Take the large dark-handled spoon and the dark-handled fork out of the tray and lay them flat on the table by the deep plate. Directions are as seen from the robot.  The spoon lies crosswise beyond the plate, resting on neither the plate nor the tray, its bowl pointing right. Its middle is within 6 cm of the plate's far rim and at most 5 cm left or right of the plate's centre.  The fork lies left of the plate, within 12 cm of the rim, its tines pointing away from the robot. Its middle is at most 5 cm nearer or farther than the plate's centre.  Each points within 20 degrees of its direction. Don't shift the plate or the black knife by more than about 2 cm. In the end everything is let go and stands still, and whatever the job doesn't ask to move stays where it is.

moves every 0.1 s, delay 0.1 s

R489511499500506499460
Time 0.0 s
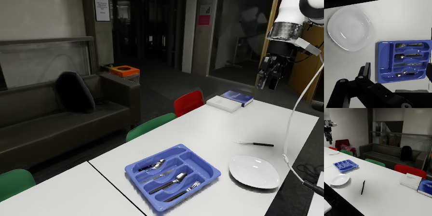C525 R591560418483598488422479441086e686496341

R479521499500513498460
R475525499500515498460
R470531498499517498460
R467533498499520498460
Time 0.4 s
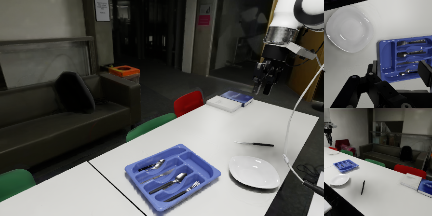C525 R587564418484598490417481448061e684495342

R469531499499519499467
R468532499499521498476
R468533499499522498485
R471530500499520499494
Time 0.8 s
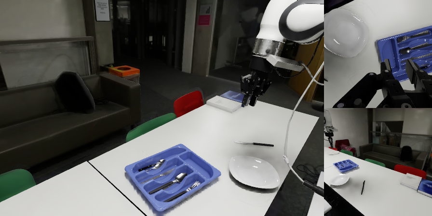C525 R577574417485599492408483464026e678494345

R469531500499521499500
R468533501499522498500
R471530501499521498500
R469532501499521498500
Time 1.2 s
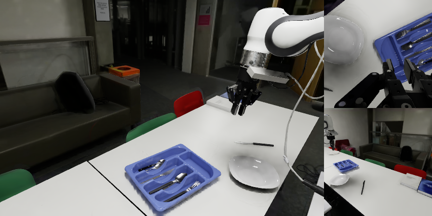C525 R568583416486599494403485483023e671493349

R467532502500522498500
R469528503500520498500
R467529504500520497500
R466530505500521497500
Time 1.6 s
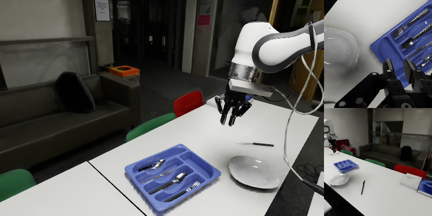C525 R560593414487599495401487502023e664493354

R468527506500520497500
R466530506500520497500
R464531506500521497500
R466528506500520498500
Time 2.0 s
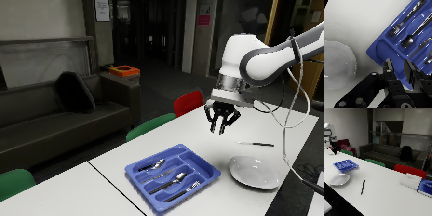C525 R551602414490599497403490521023e655494360

R464530505500520498500
R462531504500521498500
R464529503500519498500
R462531501500520498500
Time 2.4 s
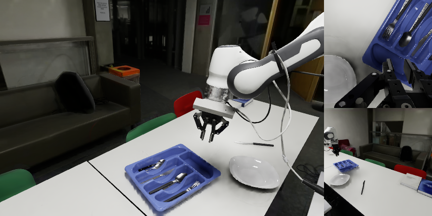C525 R543611414492600499409493540023e646497368

R460532501500521497500
R463529501500519498500
R461531502499520498500
R461532503499521498500
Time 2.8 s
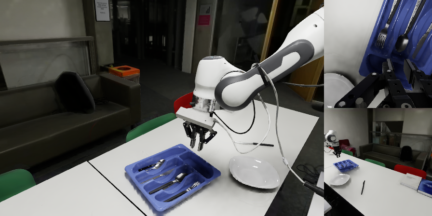C525 R534620413495600500417496556023e637502374

R464530505500520498500
R463532505500520497500
R463532504501520497500
R464530504501519497500
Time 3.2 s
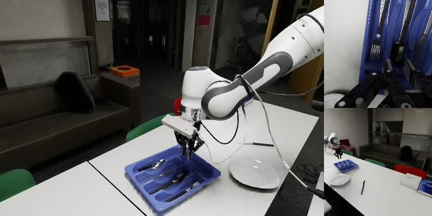C525 R524629412497600499430498571023e627508379

R468527504501515497500
R473523504500512498500
R479518505500509498500
R483514505501507497500
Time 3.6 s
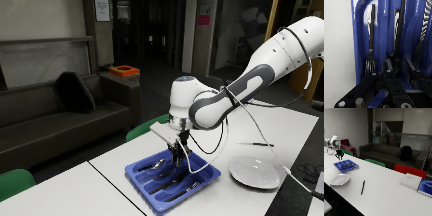C525 R516637412498600499440499580023e618516382

R487510505501505497500
R489508504501504497500
R491507503501504498500
R492506503501504498500
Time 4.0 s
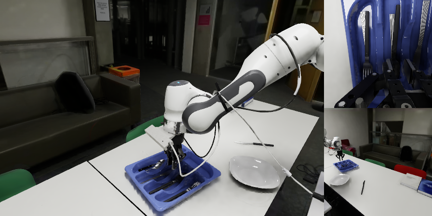C525 R512641412498600499444500583023e614520383

R493506503501504498500
R493506504501503498500
R495504504501503498500
R498502504501502498500
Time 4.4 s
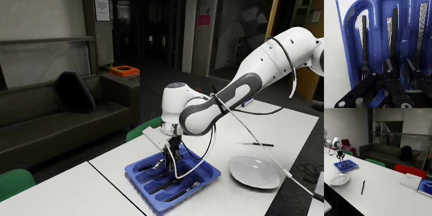C525 R510643412498600499445500584023e613522383

R499500503501502498500
R501499503501502498500
R501499503501502498500
R501499503501502498500
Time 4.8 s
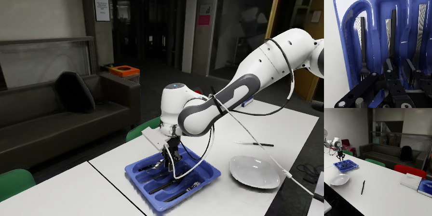C525 R509643412498600499446500584023e612523383

R501499502
hold
hold
hold
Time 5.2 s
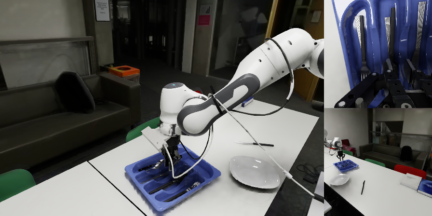C525 R509643413500600499447500585023e612523383

hold
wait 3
R501515502
R503530504500499500500
R503540506
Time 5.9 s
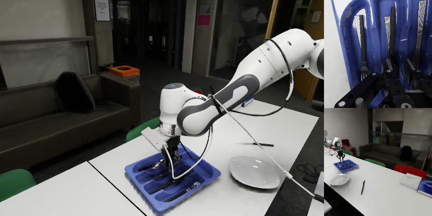C525 R510644413501600499447501585023e611524383

R501540506
R498536504
R496529502
R494522501
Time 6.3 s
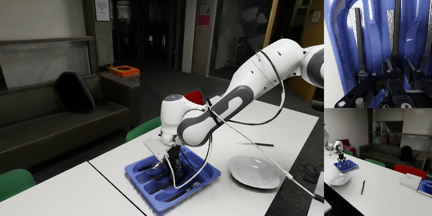C525 R512657414502600499448502585023e608529385

R494518501501498502500
R494514501501499502500
R494511502501499503500
R494510502501499503500
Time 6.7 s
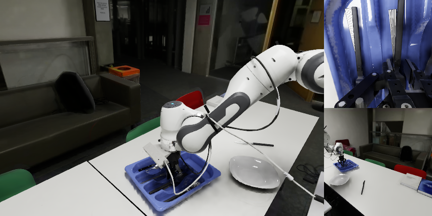C525 R512661414503600499447502585023e606532386

R495510502501499503500
R495510502
R495511501
R495508501
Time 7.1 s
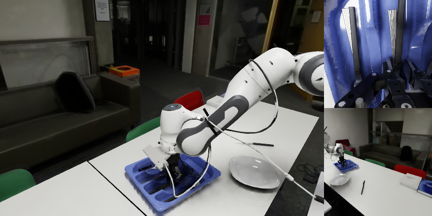C525 R512664414502600500447502585023e605533386

R495505501
R495502501
R495501501
R497501501
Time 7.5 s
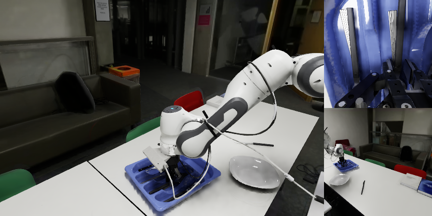C525 R511665414502600500447501585023e605534386

hold
hold
hold
hold
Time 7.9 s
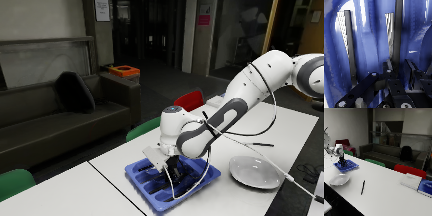C525 R510665415500600500447500585023e605535386

hold
R502499499
R502499500
R502499500
R502499499
R502499499
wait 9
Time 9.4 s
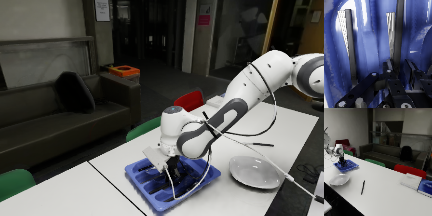C525 R510666415500600500446500584023e605535386

hold
hold
hold
hold
R500501500499500500476
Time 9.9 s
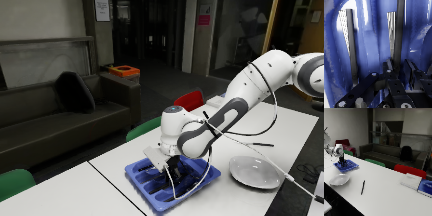C525 R511665414500600500446500584023e605534386

R500501500499500500477
R500501500499500500479
R500501500499500500488
R500501500499500500489
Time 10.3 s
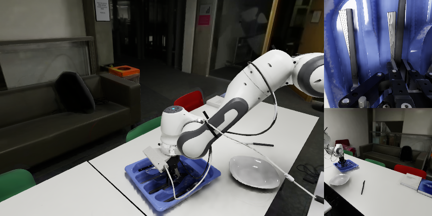C525 R511665414500600500446500584011e605534386

R500501500499500500489
R499501500499501500489
R499501500
hold
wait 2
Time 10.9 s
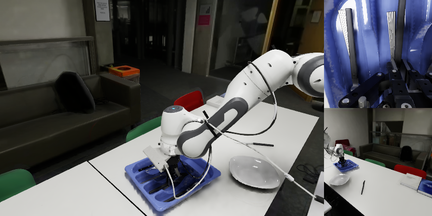C525 R511665415500600500447500585011e605534386

R501489499
R503477498
R503453498
R504432497
R506440496
R508458495
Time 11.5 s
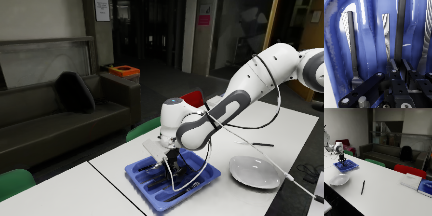C525 R509655416499600500447500585011e607530385

R510480494
R509496495
R507502495
R504500497
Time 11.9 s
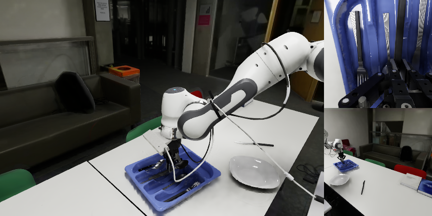C525 R511648415500600500447500585011e610525383

R501497499
R499495500
R499495501
R500496500
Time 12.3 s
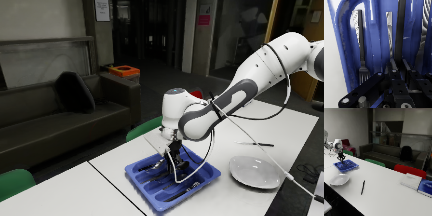C525 R511648414500600499447501585011e611525383

hold
hold
hold
hold
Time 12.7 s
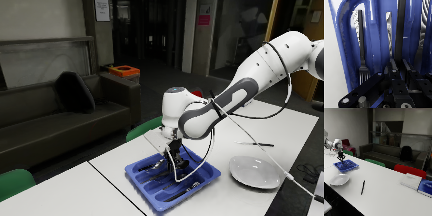C525 R511647414500600499447501585011e611524383

hold
R512501509500498500490
R525501517501497500490
R526500518501497500490
R531499522501496501490
R533498523501496502490
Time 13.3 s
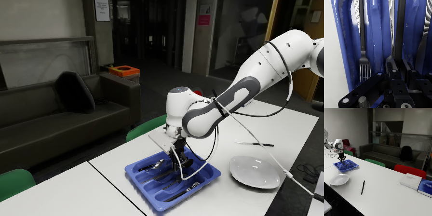C525 R518648418502600499445502584011e613522384

R536498524501495502490
R539498526501495503490
R540498527501495503490
R539498526501495503490
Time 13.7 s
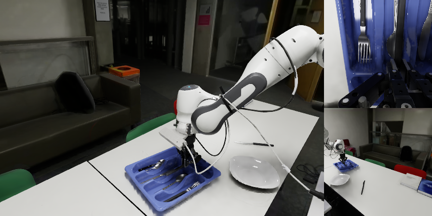C525 R529648425503600499441503581011e619518386

R539498526501495503490
R539497527501495503490
R538497527502495503490
R538497528502495502490
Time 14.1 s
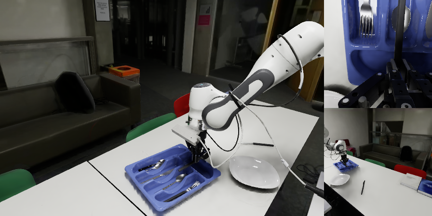C525 R541648433502600498438503578011e625514388

R538497528502495502490
R537497527502495502490
R537497528502495503490
R538497529502494503490
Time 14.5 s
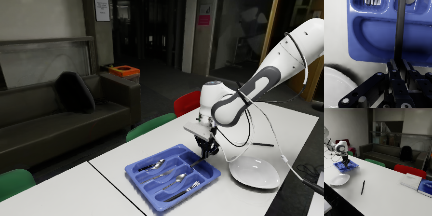C525 R554648440503600498434503575011e630511389

R537497529502494503490
R537498529502495503490
R537498529502495503490
R536498529502495502490
